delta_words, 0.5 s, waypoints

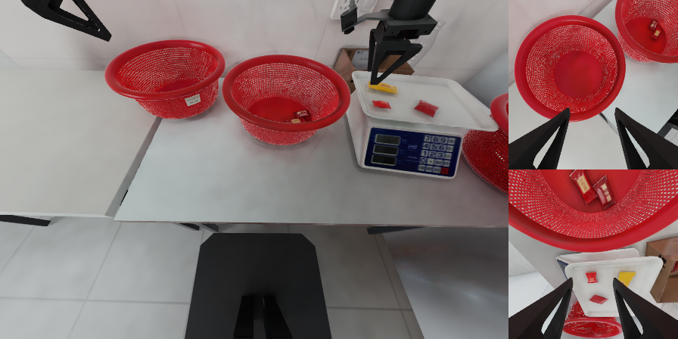R 278 171 355, 11 99 -6, 29 2 96, 60. L -304 105 374, 36 86 35, 70 0 -72, 66. Base. Camera 348, 1 87 49, 100 -1 0

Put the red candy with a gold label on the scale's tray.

R left 66 down 6 away 2 ccw 12 tipleft 2 close 8 L right 0 tipaway 0 close 1 B500500500
